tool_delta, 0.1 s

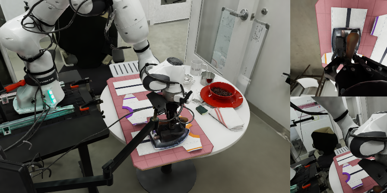R 125 787 851, 1 100 0, -34 0 94, 26. Camera 894, 0 59 81, 100 0 0

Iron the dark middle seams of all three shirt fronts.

R477503519499501503474
